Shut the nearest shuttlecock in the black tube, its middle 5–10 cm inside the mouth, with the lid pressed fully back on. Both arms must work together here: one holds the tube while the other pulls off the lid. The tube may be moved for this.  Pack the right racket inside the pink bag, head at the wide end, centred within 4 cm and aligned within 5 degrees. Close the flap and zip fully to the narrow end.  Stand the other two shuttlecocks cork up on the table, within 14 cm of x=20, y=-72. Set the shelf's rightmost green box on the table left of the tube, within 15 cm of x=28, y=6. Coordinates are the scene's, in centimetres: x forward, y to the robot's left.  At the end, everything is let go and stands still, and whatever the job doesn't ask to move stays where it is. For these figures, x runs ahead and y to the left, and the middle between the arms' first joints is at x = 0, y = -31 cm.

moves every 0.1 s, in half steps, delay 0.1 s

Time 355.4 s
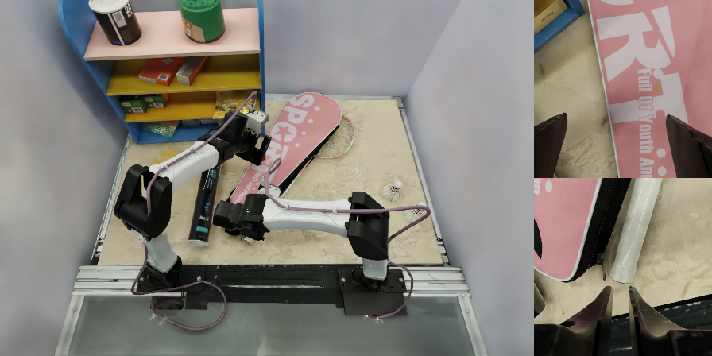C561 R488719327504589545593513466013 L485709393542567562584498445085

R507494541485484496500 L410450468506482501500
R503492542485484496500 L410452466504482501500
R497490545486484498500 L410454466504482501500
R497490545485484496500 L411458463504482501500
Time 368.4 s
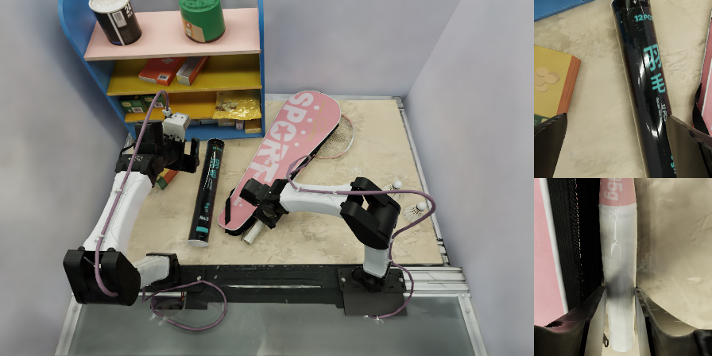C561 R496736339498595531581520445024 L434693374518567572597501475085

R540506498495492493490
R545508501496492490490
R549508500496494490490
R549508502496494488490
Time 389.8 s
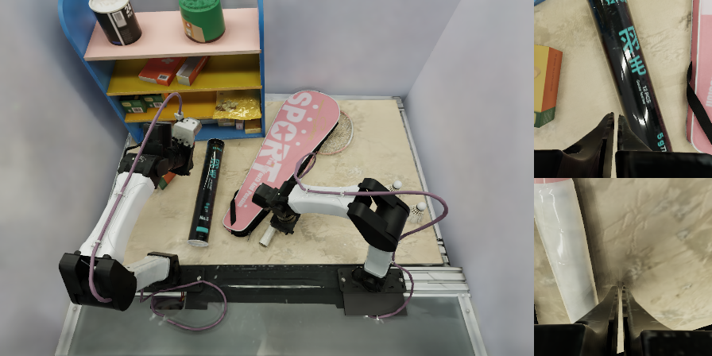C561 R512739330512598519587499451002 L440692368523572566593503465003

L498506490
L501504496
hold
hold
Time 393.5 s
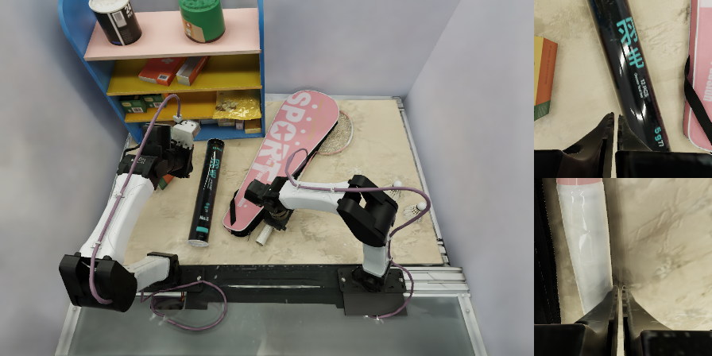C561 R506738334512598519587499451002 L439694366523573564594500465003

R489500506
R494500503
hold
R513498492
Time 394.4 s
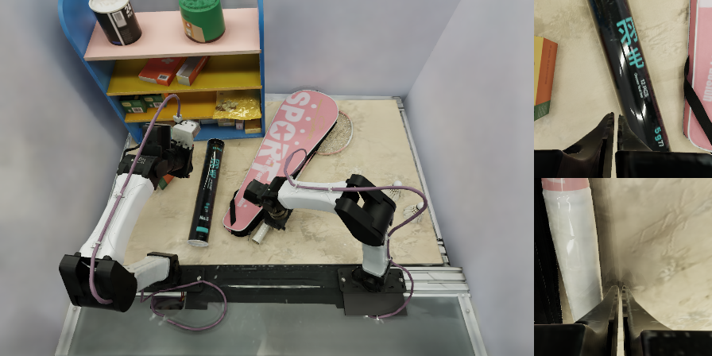C561 R506739334512597519587499451002 L439694366523573564594500465003

R535418480
R541412477
R539412478
R535414480
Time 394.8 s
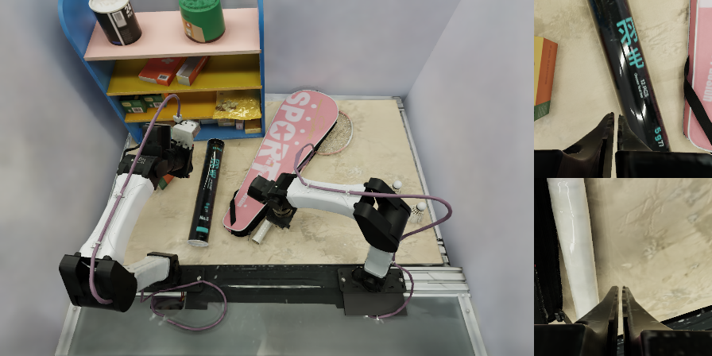C561 R509727332510597520587501451002 L439694366523573564594500465003

R533440481
R530462483497500494500
R528482483495500495500
R522486486
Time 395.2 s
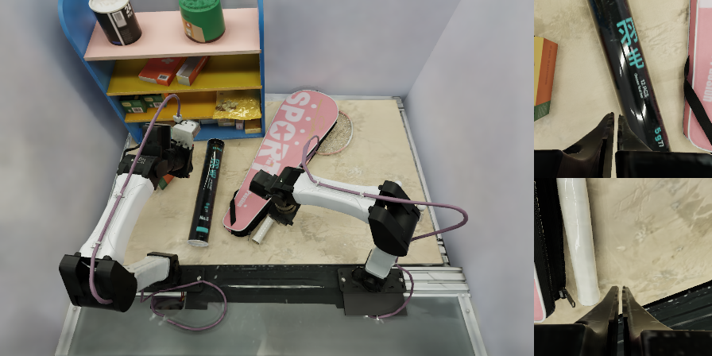C561 R510722332510597520587501451002 L439694366523573564594500465003

R518486489
R517486489
R513488492
R509490494
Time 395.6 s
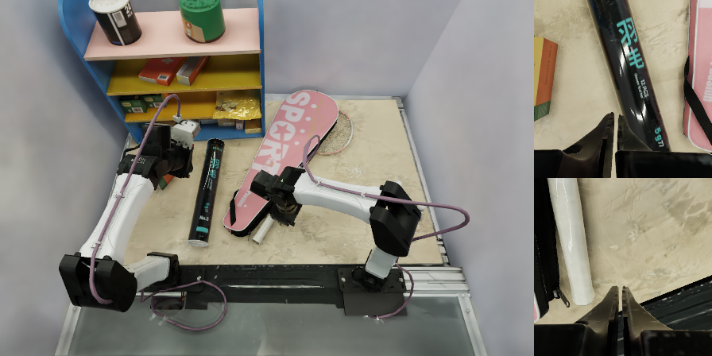C561 R512721331512597519587499451002 L439694366523573564594500465003

R507498495
R504502497
R502504498
R500504498
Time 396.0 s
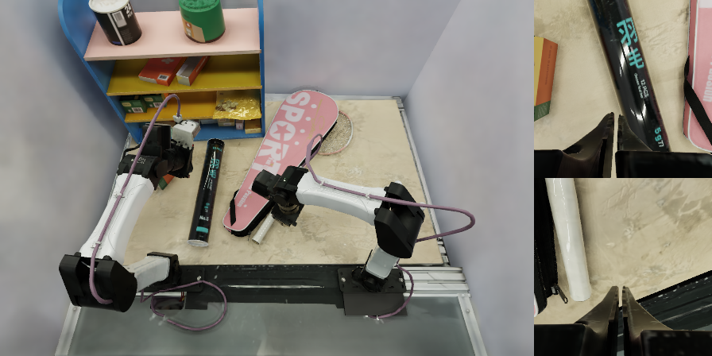C561 R512719330511598519587499451002 L439694366523573564594500465003

R500504498
R500504498
R500504498
R500504498
R500504498
R500504498
R500504498
R483508521502496500500
R466510544502492498500
R450514567504486497500
R434512583506482499500
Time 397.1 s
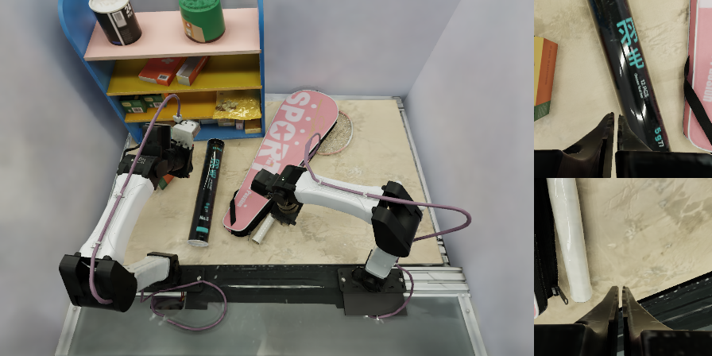C561 R511720332512598518588498452002 L439694366523573564594500465003

R435512587506480499500
R435508587508478501500
R437510587508478501500
R444514582508478499500
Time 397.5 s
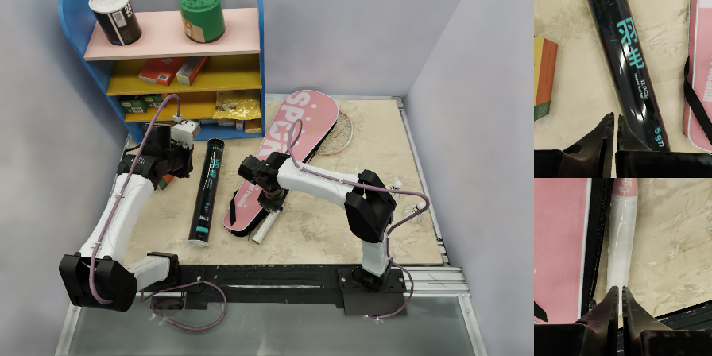C561 R502722343510598519591499458002 L439694366523573564594500465003

R459524563508482497500
R475534545508488497500
R490534526506492497500
R491530522508494499500
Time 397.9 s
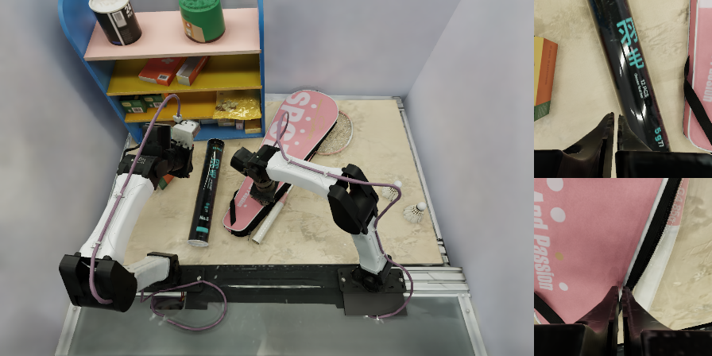C561 R496726350509598520594498465002 L439694366523573564594500465003

R495530521508496499500
R499532516506498497500
R501532516505498495500
R501532516505498495500
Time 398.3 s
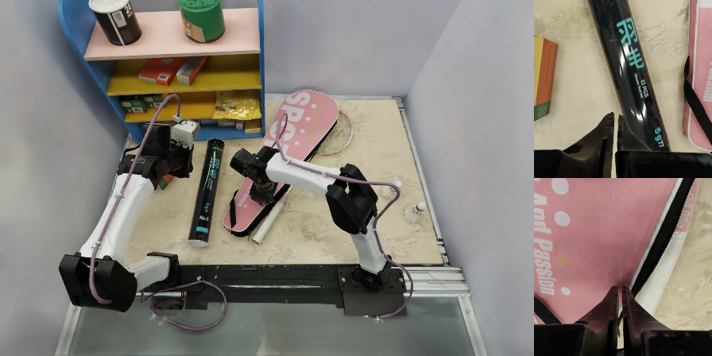C561 R495727351508597521594499466002 L439694366523573564594500465003

R502536514505498495500
R504536514505498495500
R502532514505500495500
R501526516505500495500
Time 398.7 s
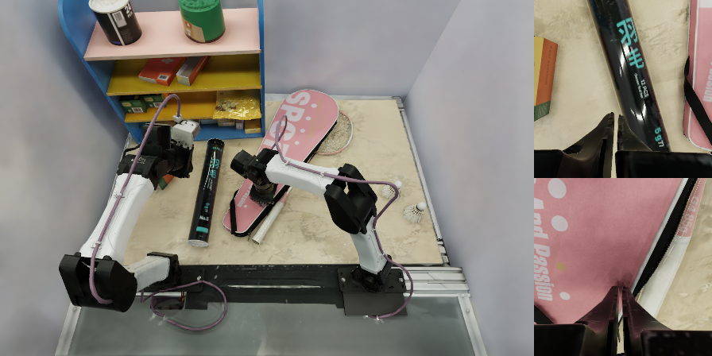C561 R496729350508597521594500466002 L439694366523573564594500465003

R501522516505500495500
R503522516505500495500
R503516516505500495500
R502512514505500495500
R502504514503500495500
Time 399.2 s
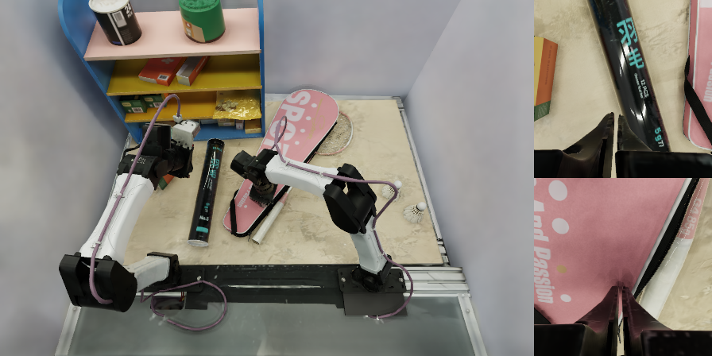C561 R495730351508597521594500466002 L439694366523573564594500465003

R502498514
R502494514505500495500
R500490514506500497500
R500486514506500497500
R500482514
R500470514
R500458514
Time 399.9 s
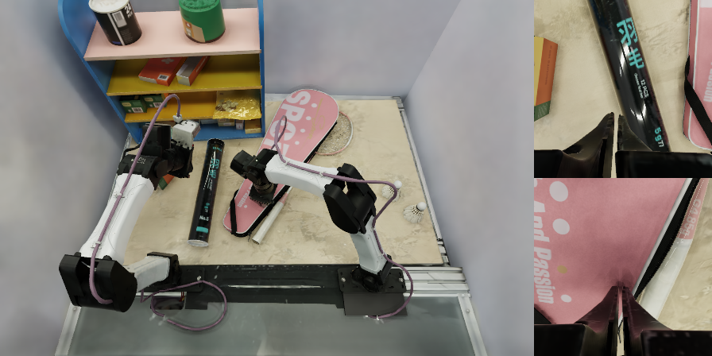C561 R495729351508597521594499466002 L439694366523573564594500465003

R500444514
R502434512
R506448509
R509466507
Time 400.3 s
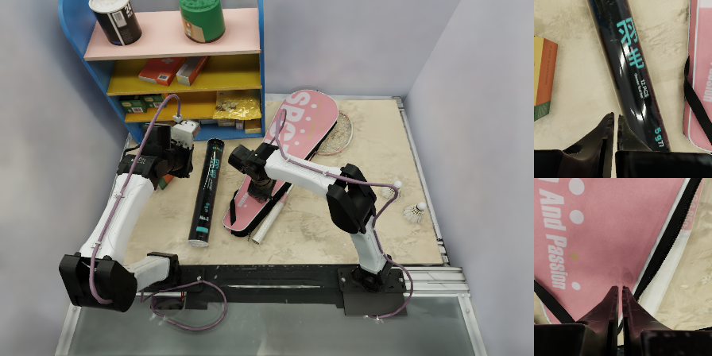C561 R494723352507597522594501466002 L439694366523573564594500465003

R511482504
R507484507
R504484510
R502484510
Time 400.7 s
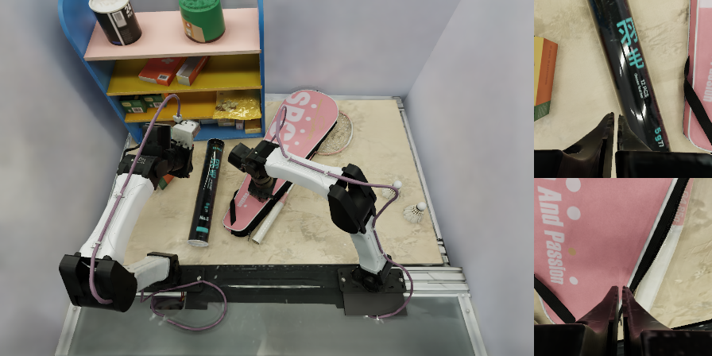C561 R495722352509597522594498466002 L439694366523573564594500465003

R501490508
R501494504
hold
hold
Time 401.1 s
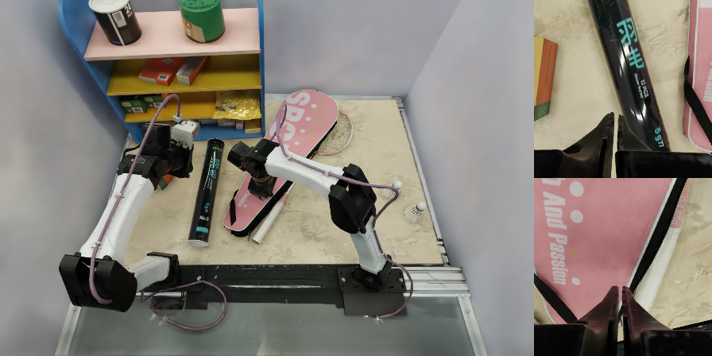C561 R495720353510597523594498466002 L439694366523573564594500465003

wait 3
R498514500
R498526500
R498536500
R502536498
R502536498
R500534500
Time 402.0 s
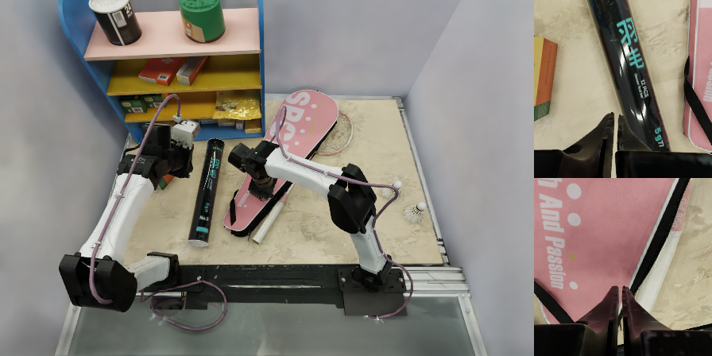C561 R495723353510597523594498466002 L439694366523573564594500465003

R500532498
R502532498
R502532498
R504534497
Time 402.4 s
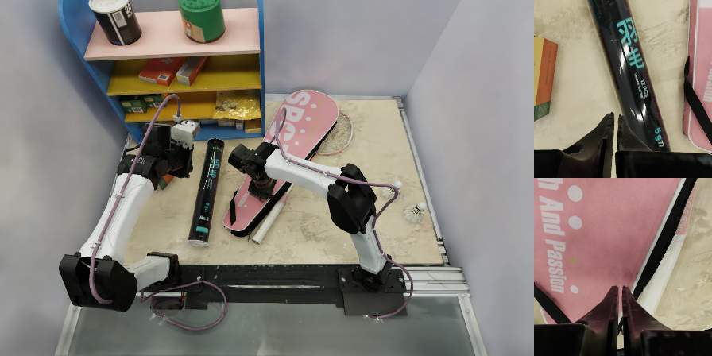C561 R495724353509597524594499466002 L439694366523573564594500465003

R503536495
R505538495
R503538495
R503534495
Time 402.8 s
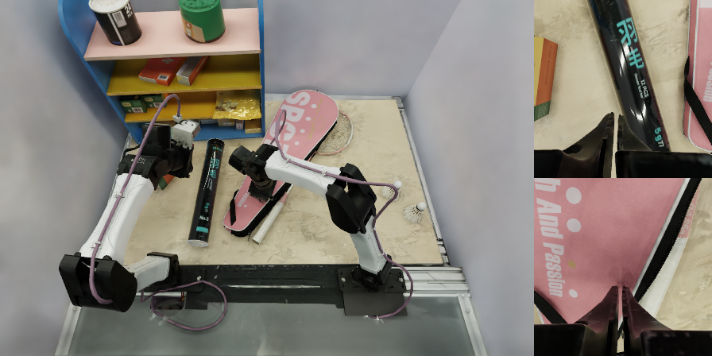C561 R495726353509597524594499466002 L439694366523573564594500465003

R504530497
R503528495
R505528495
R505528495
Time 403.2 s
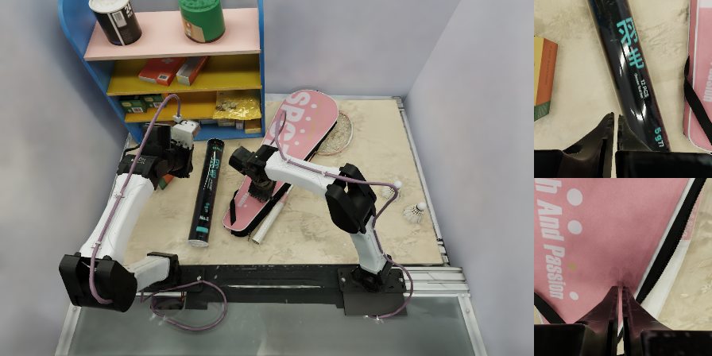C561 R495726353509597525594500466002 L439694366523573564594500465003

R505528495
R505524495
R502516498
R502514498
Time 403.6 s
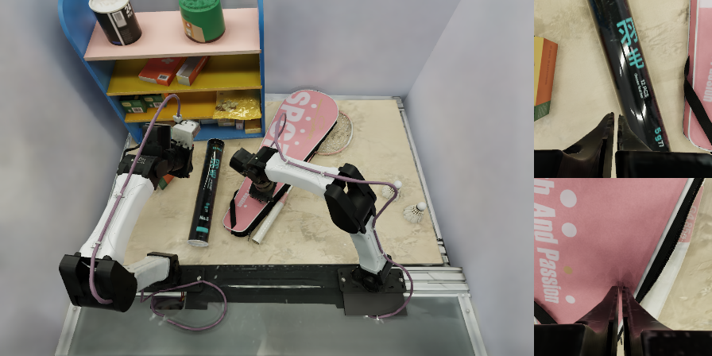C561 R496728353509597524594499466002 L439694366523573564594500465003

R500510498
R502506498
hold
hold
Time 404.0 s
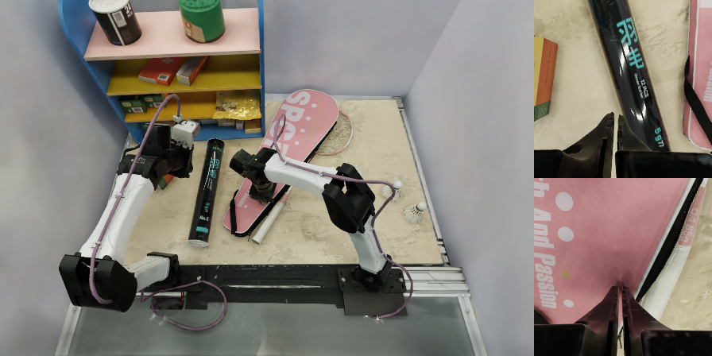C561 R496730353510597524594498466002 L439694366523573564594500465003

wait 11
R500498498
R500496498
R500496498
R498494500
R496494501
R496492501
R496490501
R498490500
R498488500
R496488501
R496486501
R496486501
R496486501
R498486500
R498486500
R496486501
R496486503
R494488503
R494492503
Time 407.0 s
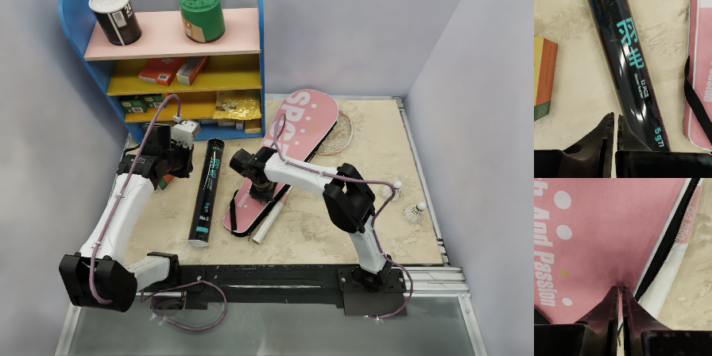C561 R496728353510597523594498466002 L439694366523573564594500465003

R496496501
R496496501
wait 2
R498496500
R498496500
R498494502
R498492500
R498492502
R500492500
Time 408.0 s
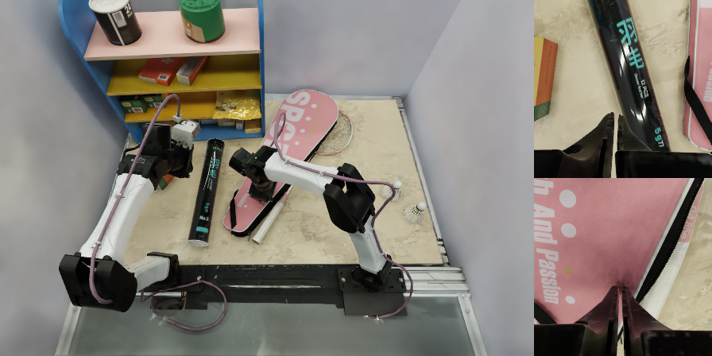C561 R495728353510597523594499466002 L439694366523573564594500465003

R502492500
R502492500
R502490500
R502490500
R502490500
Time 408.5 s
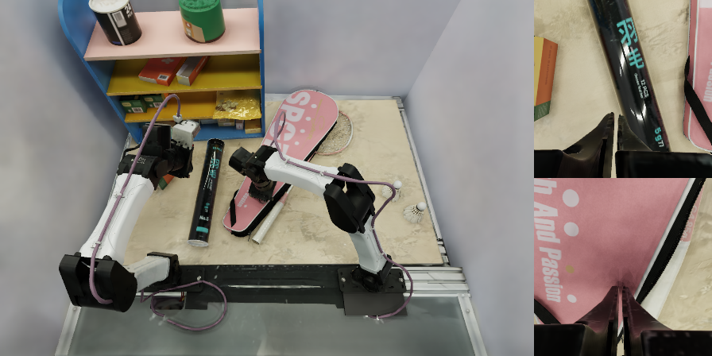C561 R495727353510597524594499466002 L439694366523573564594500465003

R502490500
R502488500
R502488500
R502484500
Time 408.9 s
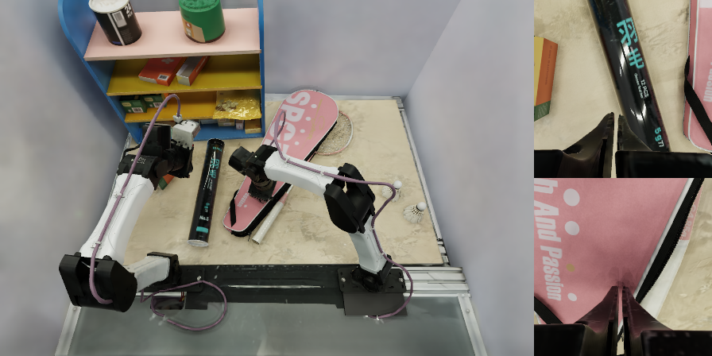C561 R495727353510597523594499466002 L439694366523573564594500465003

R502478500
R502480500
R502486500
R504492497
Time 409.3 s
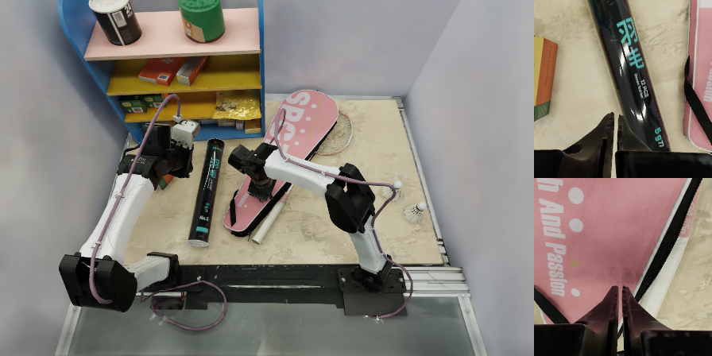C561 R495725353510597524594499466002 L439694366523573564594500465003

R504492497
R504492497
R504494499
R502492500
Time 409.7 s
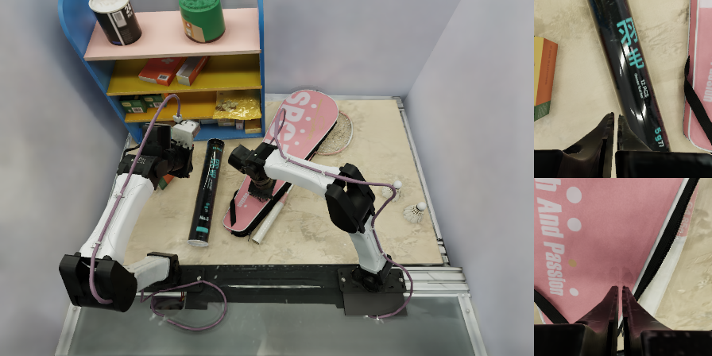C561 R495725353510597523594498466002 L439694366523573564594500465003

R502494500
R500492500
R500494500
R500494500
R500494500
R500496500
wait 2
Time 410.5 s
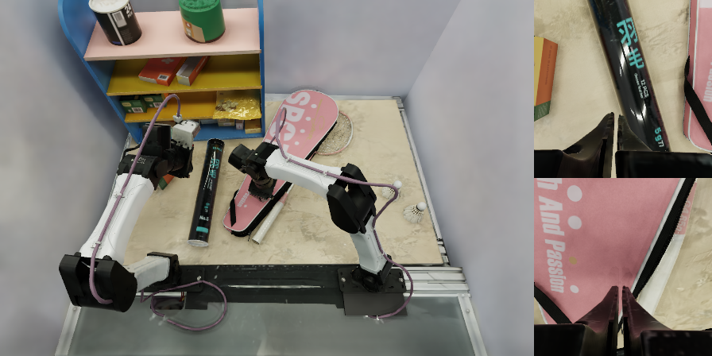C561 R495724353509597524594499466002 L439694366523573564594500465003

R500504500
R500504500
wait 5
R502478500 L497496496500500500540
R504454499 L495490493500500500540
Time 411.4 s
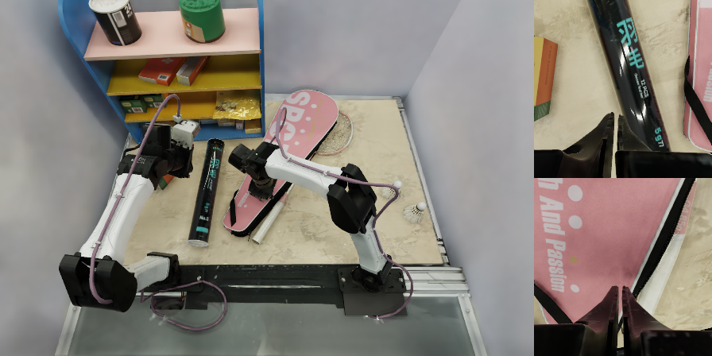C561 R495723353509597524594499466002 L439694366523573564594500465012

R526436498500500500540 L494488491500500500540
R548428494500500500540 L492484487500500500540
R555444491498500498540 L494482487500500500540
R573452488497498496540 L494476487502500500526
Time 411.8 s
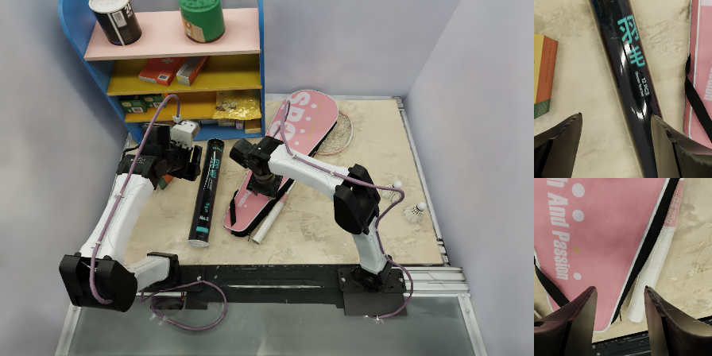C561 R497715353508597525594501466042 L439694366523574564594500466070

R584468483495496495540 L494474487502502500505
R588482478495496493526 L494474489
R590478480495496495505 L494476487
R586472482497496496500 L496476486
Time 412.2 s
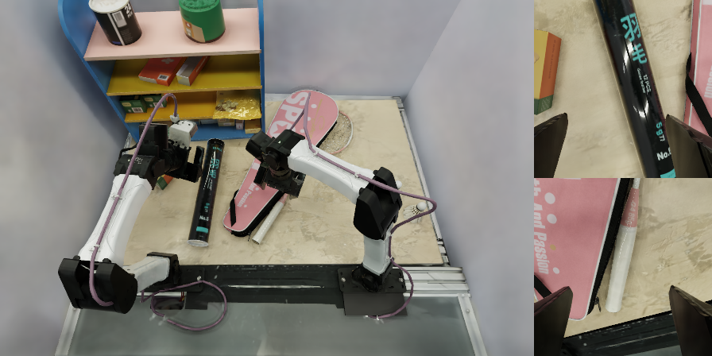C561 R509708352509596525594501465084 L438692365522574564594500467084

R580476483495494497500 L498478486
R580478483495494497500 L498478486
R572484482495494497500 L500480488
R566490481493494495500 L500480488
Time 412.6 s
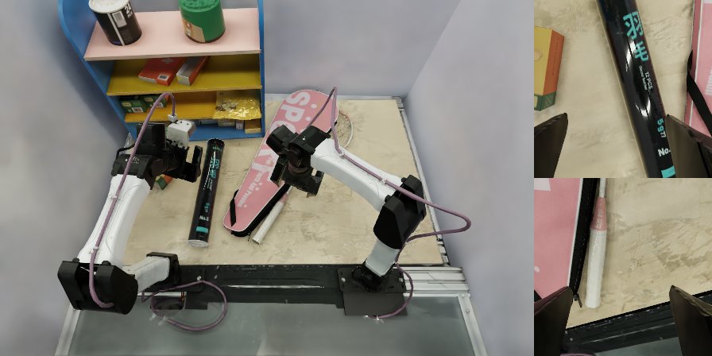C561 R521702351508596526593502464085 L437691364521574564595501467084

R556492483493494497500 L502480489
R538500486493494497500 L502482489
R532504485493494495500 L503482491
R526506486493494495500 L503484491
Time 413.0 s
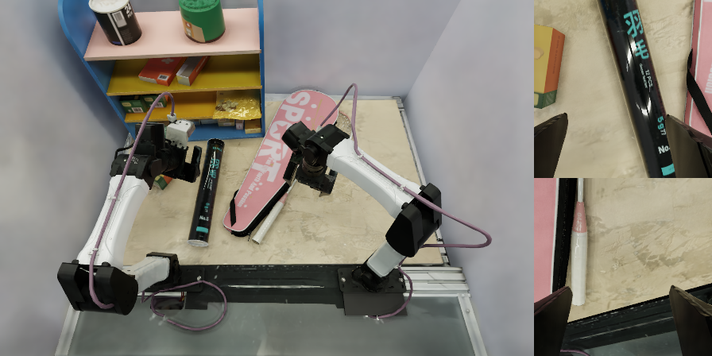C561 R528699350508596526593502464085 L436690364521574564594501467084

R526506488493496497500 L503484493
R529504489495496497500 L503486493
R527504490495496497500 L503486493
R522504488495496497500 L503492495
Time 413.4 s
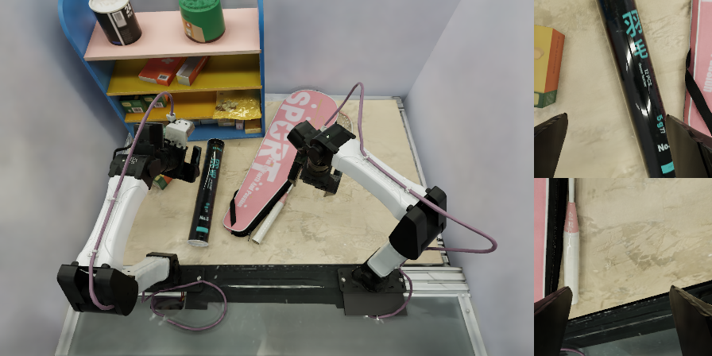C561 R532698350508596526594501465085 L436689363522573564594501466084

R522506488495496497500 L504496497
R520508489493498497500
R515510490493498497500
R509510493493498497500
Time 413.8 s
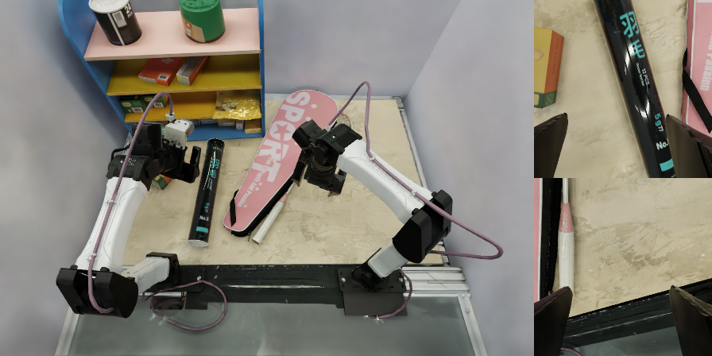C561 R534697349509596526594501465085 L437688363523573564594500465084

R505512493495496497500
R503512493496496499500
R503512493
R503510493
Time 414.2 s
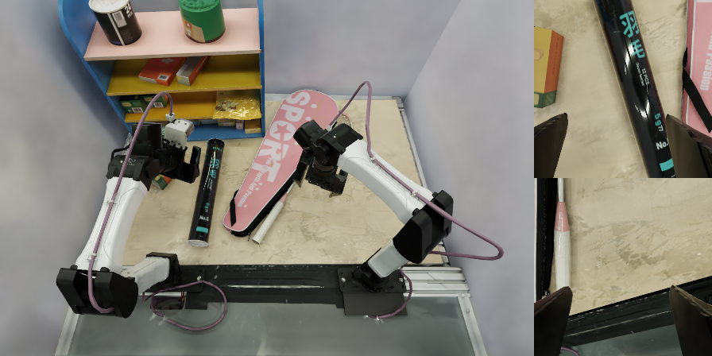C561 R535697348509597524594500466085 L437688363523573564594500465084

R502506498
hold
hold
hold
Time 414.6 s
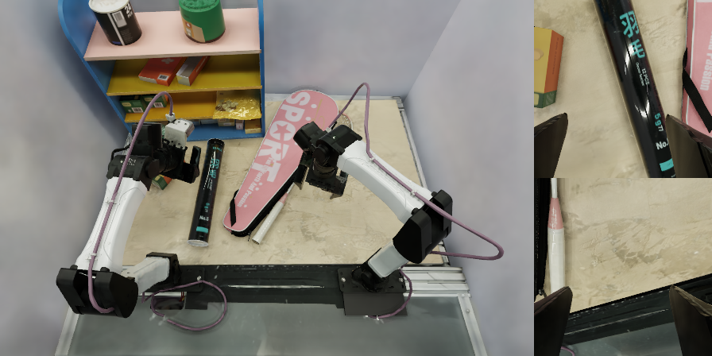C561 R536699348510597523594498467085 L437688363523573564594500465084

hold
R496498503
R496500503
hold
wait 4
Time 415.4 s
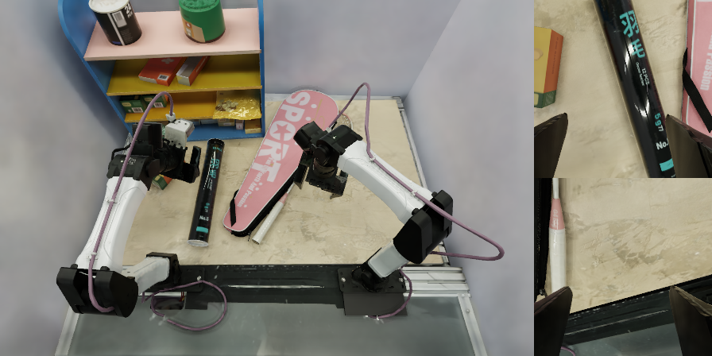C561 R535698348509597523594499467085 L437688363523573564594500465084

hold
hold
hold
hold
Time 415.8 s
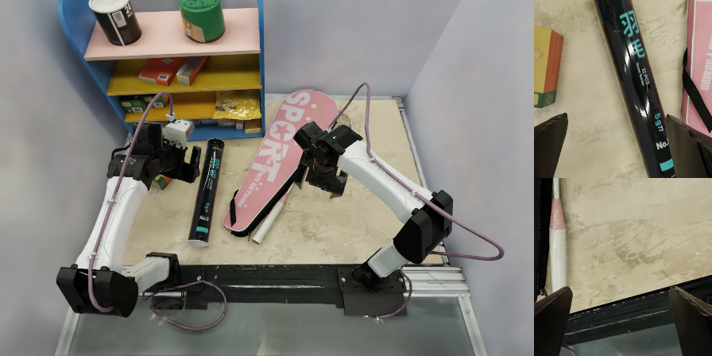C561 R535698348509597523594499467085 L437688363523573564594500465084

hold
hold
hold
hold
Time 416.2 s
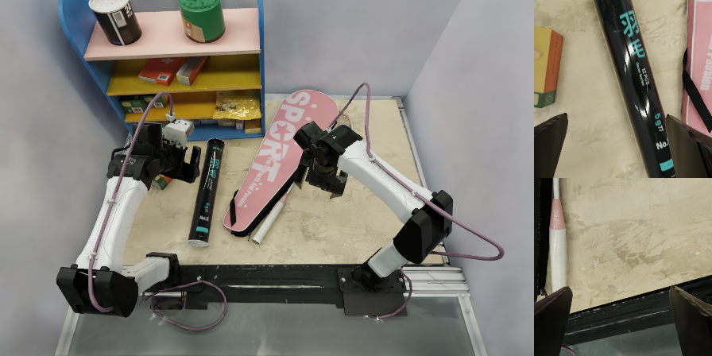C561 R535698348509597523594499467085 L437688363523573564594500465084

hold
hold
hold
hold
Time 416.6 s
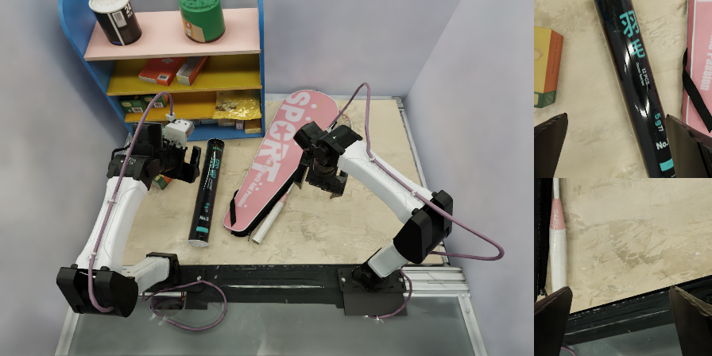C561 R535698348509597523594499467085 L437688363523573564594500465084

done
